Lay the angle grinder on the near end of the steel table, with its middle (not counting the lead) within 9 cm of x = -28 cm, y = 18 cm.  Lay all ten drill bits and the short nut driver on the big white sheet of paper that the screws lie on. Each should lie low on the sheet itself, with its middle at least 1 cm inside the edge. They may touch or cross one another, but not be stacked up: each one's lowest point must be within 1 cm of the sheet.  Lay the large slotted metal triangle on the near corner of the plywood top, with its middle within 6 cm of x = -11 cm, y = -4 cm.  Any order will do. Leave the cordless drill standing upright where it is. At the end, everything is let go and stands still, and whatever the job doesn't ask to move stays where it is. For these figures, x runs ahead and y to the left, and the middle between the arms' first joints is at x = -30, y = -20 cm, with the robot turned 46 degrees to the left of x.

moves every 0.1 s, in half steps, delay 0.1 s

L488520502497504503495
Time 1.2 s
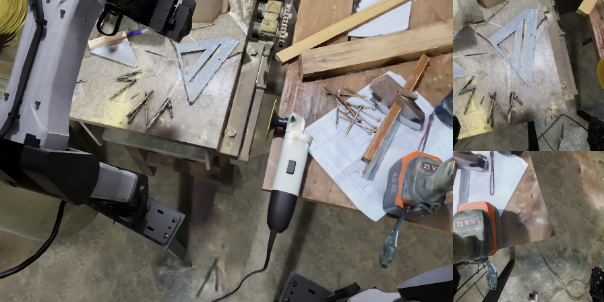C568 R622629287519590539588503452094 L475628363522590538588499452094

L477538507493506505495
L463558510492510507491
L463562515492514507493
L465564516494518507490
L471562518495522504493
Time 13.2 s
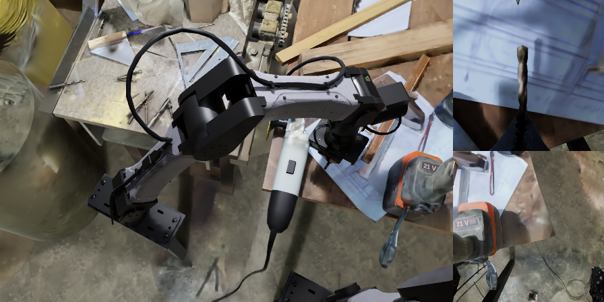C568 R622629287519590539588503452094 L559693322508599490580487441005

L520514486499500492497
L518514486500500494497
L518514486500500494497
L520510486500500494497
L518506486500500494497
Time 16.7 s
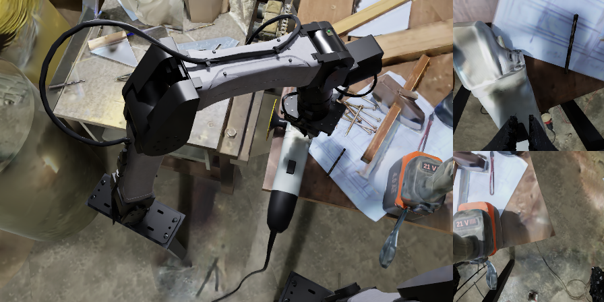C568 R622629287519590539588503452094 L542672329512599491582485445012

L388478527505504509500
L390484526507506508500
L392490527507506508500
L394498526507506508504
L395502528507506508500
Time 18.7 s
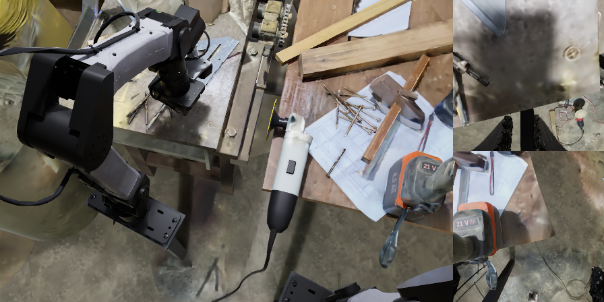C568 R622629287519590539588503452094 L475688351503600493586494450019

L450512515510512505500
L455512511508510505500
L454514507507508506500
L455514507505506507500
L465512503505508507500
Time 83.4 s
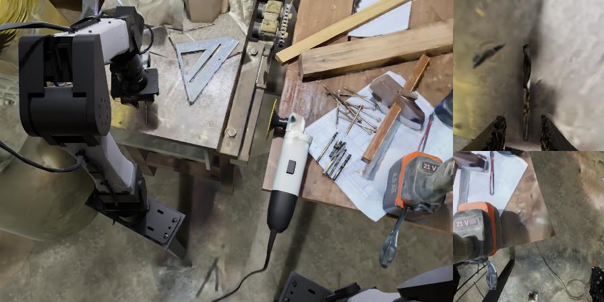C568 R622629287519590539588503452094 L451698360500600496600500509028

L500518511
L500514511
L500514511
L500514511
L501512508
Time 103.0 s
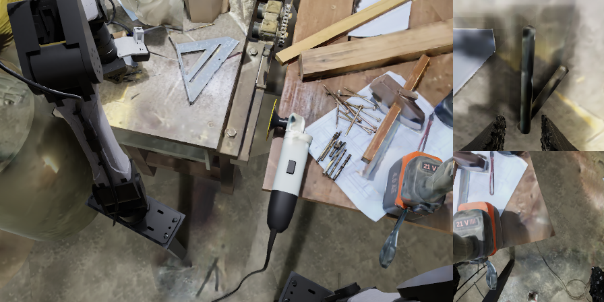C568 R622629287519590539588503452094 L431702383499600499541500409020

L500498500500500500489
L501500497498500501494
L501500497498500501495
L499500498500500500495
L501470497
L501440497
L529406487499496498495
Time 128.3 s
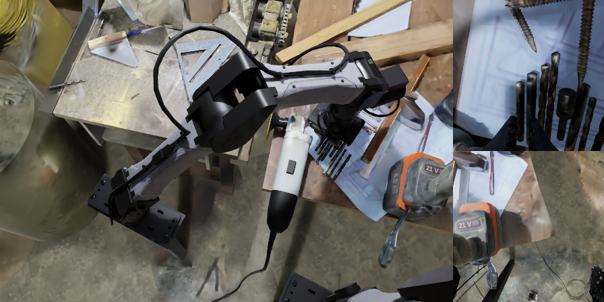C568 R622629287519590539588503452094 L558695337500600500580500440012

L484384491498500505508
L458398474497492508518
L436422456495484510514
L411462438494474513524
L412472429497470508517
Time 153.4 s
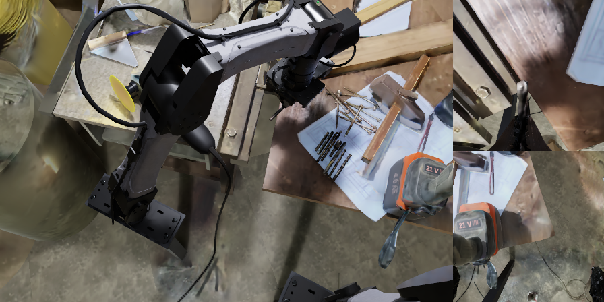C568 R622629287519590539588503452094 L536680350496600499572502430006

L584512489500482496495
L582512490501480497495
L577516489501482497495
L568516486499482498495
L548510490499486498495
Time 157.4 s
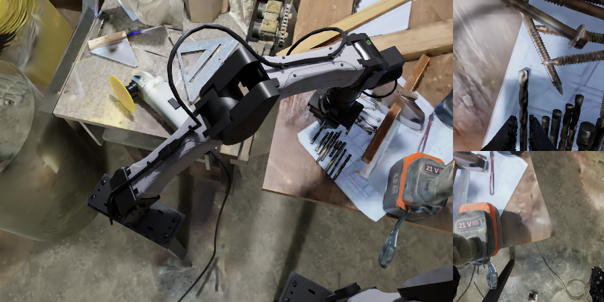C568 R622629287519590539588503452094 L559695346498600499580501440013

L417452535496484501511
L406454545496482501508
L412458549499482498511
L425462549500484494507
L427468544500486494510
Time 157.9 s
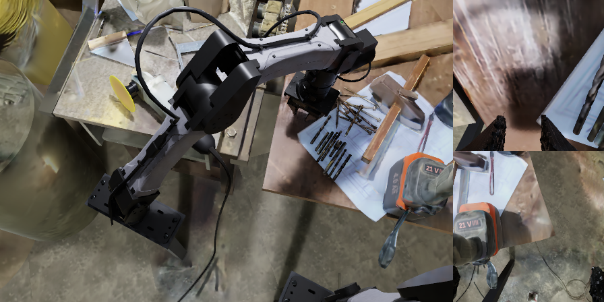C568 R622629287519590539588503452094 L543692351493600494586503449030

L429470545502488493507
L428470547502488493511
L428470547502488493507
L426470546502490493510
L425472544502490493507
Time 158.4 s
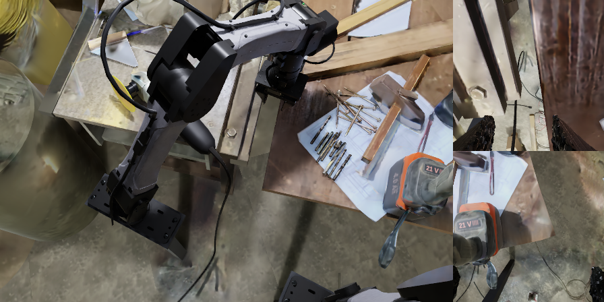C568 R622629287519590539588503452094 L527692358493599491592503460045

L422472543502490493511
L424472542502490493507
L424472542502490493510
L422474543502490495507
L422474541500490496511
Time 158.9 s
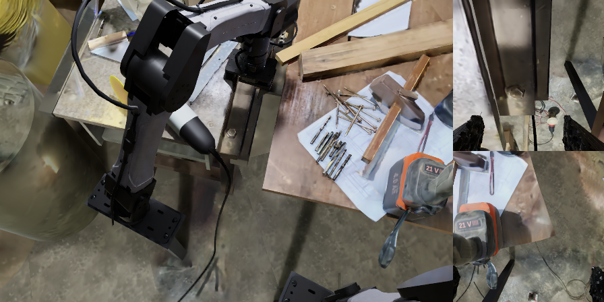C568 R622629287519590539588503452094 L512691365494599488595502470061

L421476539500492496508
L419476536501492497510
L418476532499492498507
L442474521
L446474517501498497507
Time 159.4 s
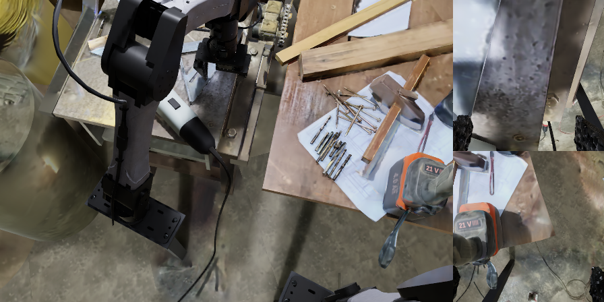C568 R622629287519590539588503452094 L497691373496599486598501480076

L449474513500498500507
L449474511500498500500
L452474510500496500500
L455474507500498500506
L463474504500500500506
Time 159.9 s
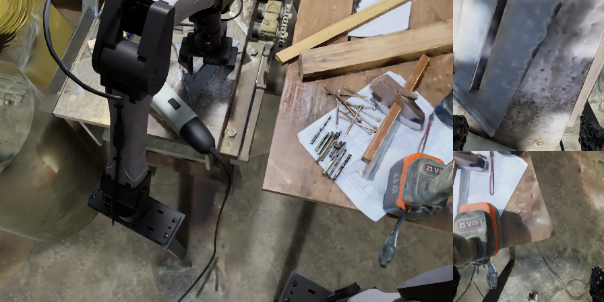C568 R622629287519590539588503452094 L490691377497599485599501484084

L465474503
L466474500
L466474500
L466474500
L468474500
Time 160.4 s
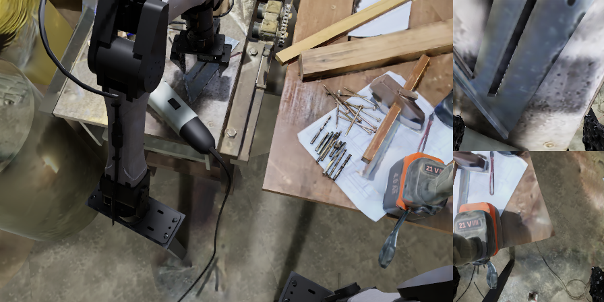C568 R622629287519590539588503452094 L486691379498599485599500485087

L473474498
L477474496
L481474495
L481474495
L481474495
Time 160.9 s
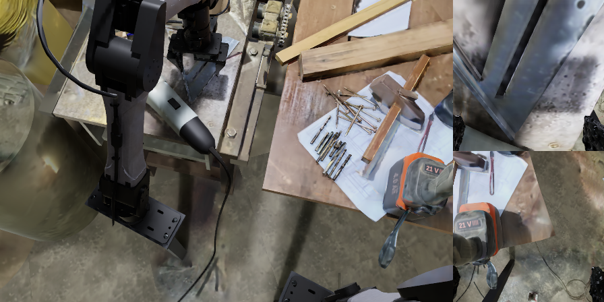C568 R622629287519590539588503452094 L485691379498599485599500485087

L481474495
L483476496
L490480497
L495488498
L498496501
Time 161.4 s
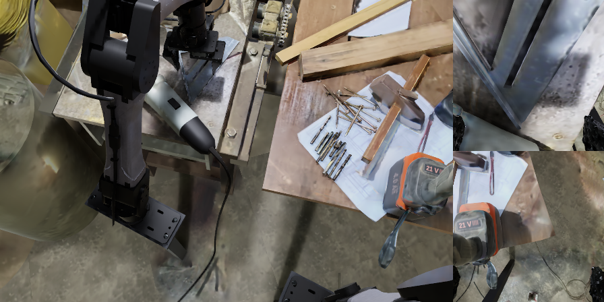C568 R622629287519590539588503452094 L483688378498599485599500484087

hold
L500498504
L500498506
L500498506
L502498506
hold
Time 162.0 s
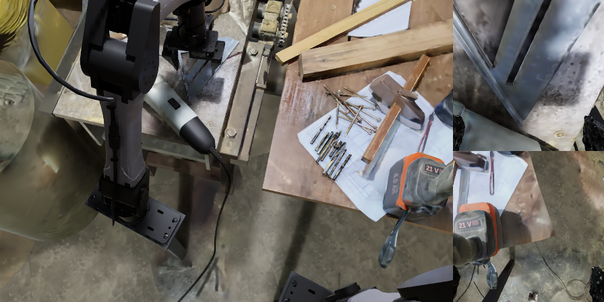C568 R622629287519590539588503452094 L483688378497599485599500484087

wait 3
L496524495492498501500
L492542490486498503500
L492544490486498503500
L493558488484498502500
L496564489486500501500
L498566488487500501500
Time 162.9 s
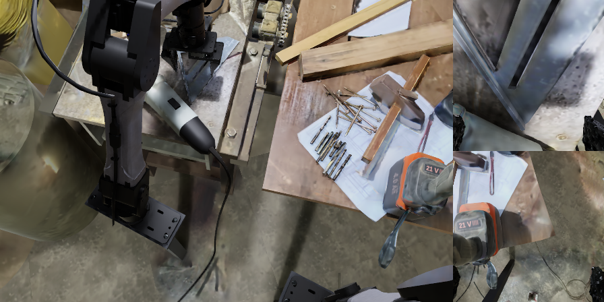C568 R622629287519590539588503452094 L482690378497598483599501485087

L498560490489500500500
L500558489492500501500
L501558491492500501500
L500554489492500501500
L500556489491500499500
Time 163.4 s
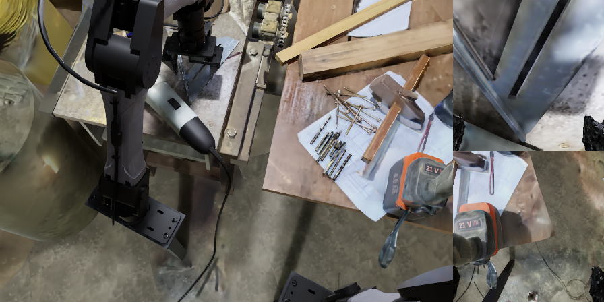C568 R622629287519590539588503452094 L482694378496598481599501485087

L500558489491500499500
L500560489492500501500
L499562487492500501500
L499554487492500501500
L499548487494500500500
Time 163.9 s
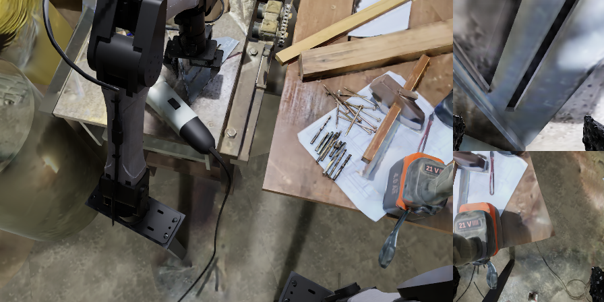C568 R622629287519590539588503452094 L482697378496598481599501485087

L500542489494500500500
L499542487492500501500
L499538487492500501500
L499538487492500501500
L499534487494500500500
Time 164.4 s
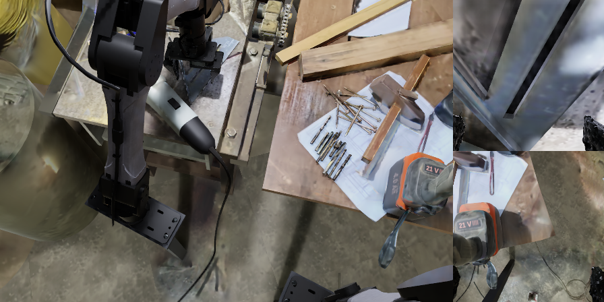C568 R622629287519590539588503452094 L482699378496598480599501485087

L499522492
L502508499
hold
hold
L501502502499500498460
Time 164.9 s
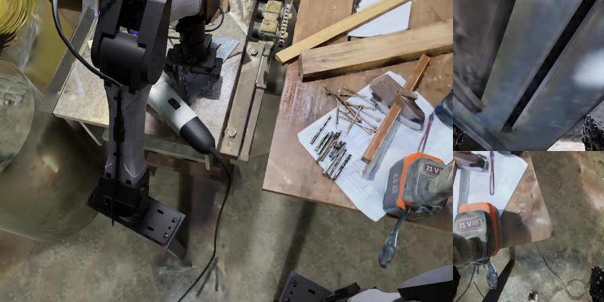C568 R622629287519590539588503452094 L481702377495597478599501485087

L501502504499500498460
L501500502499500498460
L501500502500500500460
L501500502500500500460
L501500502500500500460
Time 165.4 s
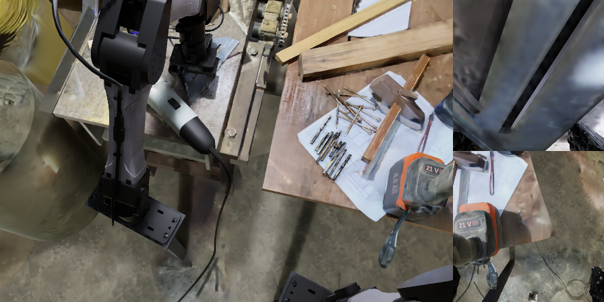C568 R622629287519590539588503452094 L481702377496597478599501485067

L500470500
L502440499
L514400486500492500490
L525364471500484500490
L537368447500478500490
L551374428501476497490
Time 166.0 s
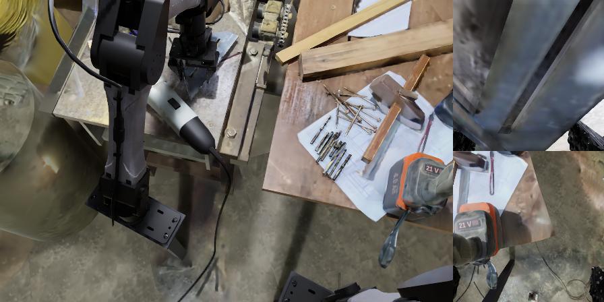C568 R622629287519590539588503452094 L482695377495597477599502488067

L544404438503482497490
L545432433501480497490
L544454425499476498490
L552462413497474499490
L561462414501474497490
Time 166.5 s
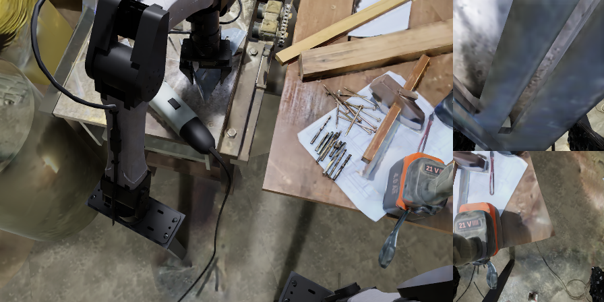C568 R622629287519590539588503452094 L491686366497597476600502497067

L564460421505474496490
L563462426509472495490
L565464430509470495490
L565466430508470493490
L566468431508470493490
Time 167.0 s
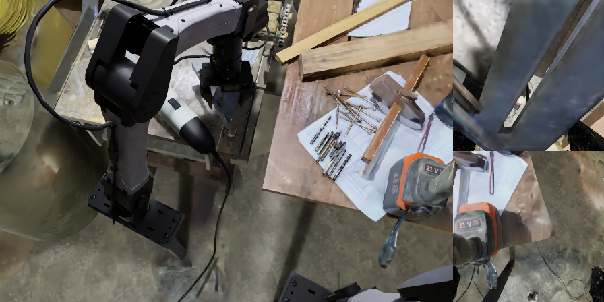C568 R622629287519590539588503452094 L502685351497597475600505508067

L565470430508470493490
L565468430508468493490
L565468430508468493490
L563468430507468491490
L563470430507468491490
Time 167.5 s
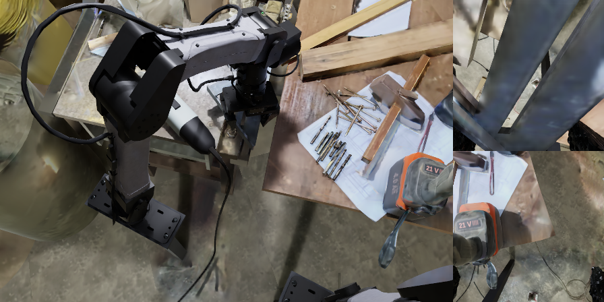C568 R622629287519590539588503452094 L514685337499597476598505520067

L560476429505470492490
L562480428505470492490
L560486429505470492490
L559492432505468492490
L558502434503468490490
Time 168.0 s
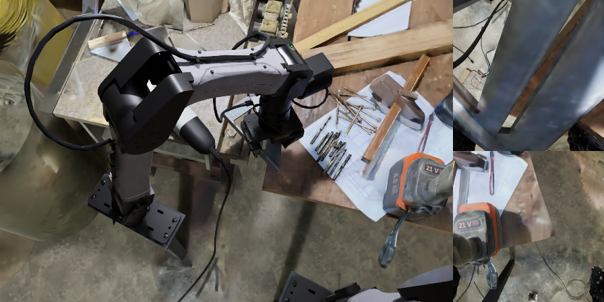C568 R622629287519590539588503452094 L526686324502598479595505532067

L559510436503468490490
L543504455502476493490
L539512461500478496490
L534518465500478496490
L531520464500480496490
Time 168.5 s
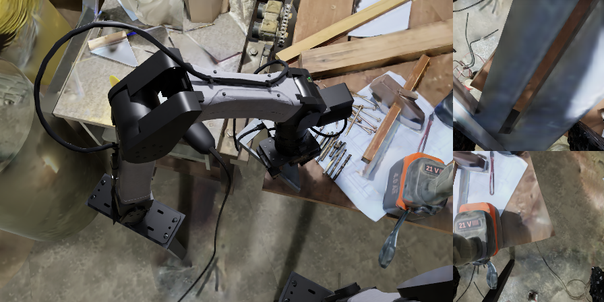C568 R622629287519590539588503452094 L534689314507598481590502543067

L523512470500486496490
L518512480500490496490
L513514489501492497490
L508516488501494497490
L506514487
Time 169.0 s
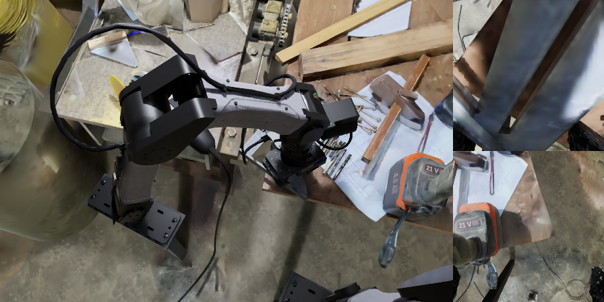C568 R622629287519590539588503452094 L538694311509598481587502548067

L504512488
L506510489
L505510490
L505510490
L503504490
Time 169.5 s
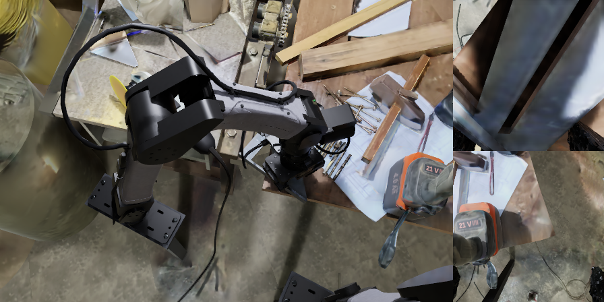C568 R622629287519590539588503452094 L538698311509598481587502549067

L503500490
L503494490
L502494489
L500494489
L500494489
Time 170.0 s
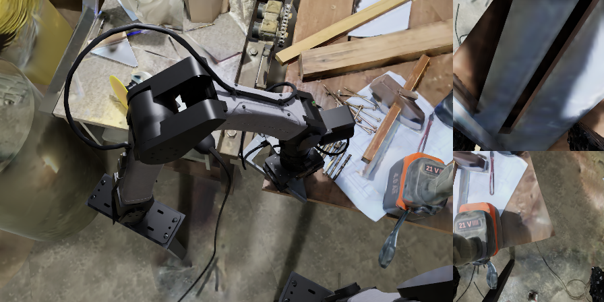C568 R622629287519590539588503452094 L538699310509598481587501549066

L501494491
L499494492
L497494493
L497494493
L498494494500500500529
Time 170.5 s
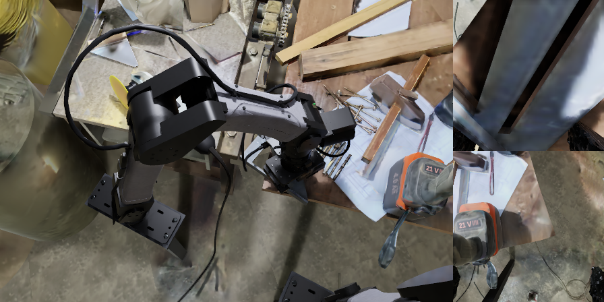C568 R622629287519590539588503452094 L539699310510598481587501550066

L496494495500500500529
L497494499500500500524
L499494503
L499494503
L499494503
L499464503
L497434503
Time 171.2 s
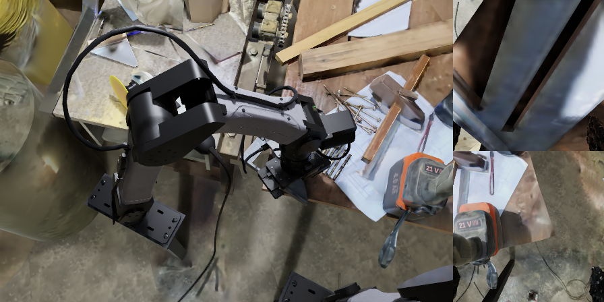C568 R622629287519590539588503452094 L539699309510598481587501550093

L481406518504502500500
L470390533508504499500
L449406546511508502500
L434430556516512507500
L426450559516514509493
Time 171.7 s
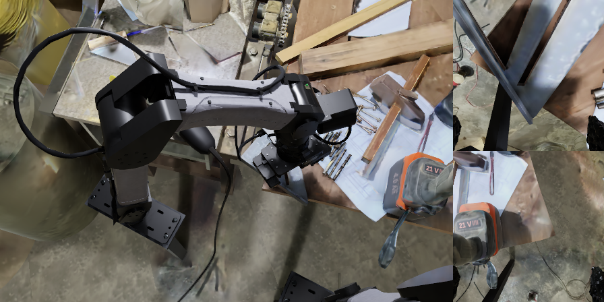C568 R622629287519590539588503452094 L534683312512598484587497549093

L428458558516516509493
L426460557518518508493
L423462556517518511500
L420466553518518512495
L420466555518518512500
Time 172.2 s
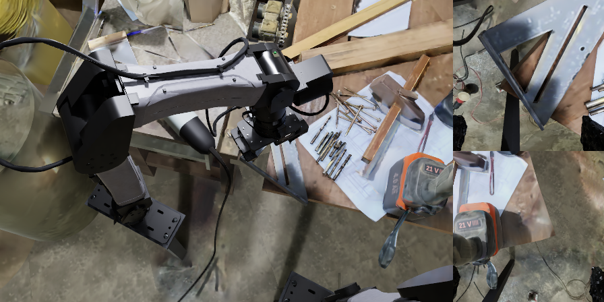C568 R622629287519590539588503452094 L522674322511599493590493544084

L418468554518518512495
L418470554517520511500
L416474554517520511495
L418476554518520512500
L418478554518520512495
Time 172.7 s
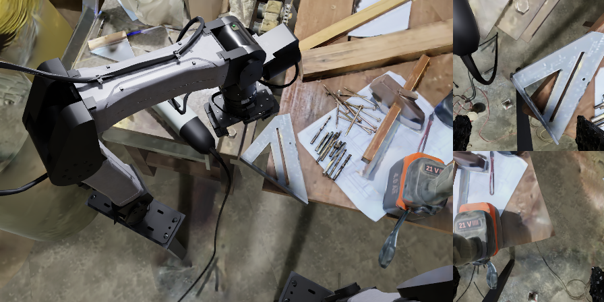C568 R622629287519590539588503452094 L509667332509600503592491537077

L417480552518520512500
L415484552517520511495
L417484552517522511500
L420486553517522511495
L422488552517524511500
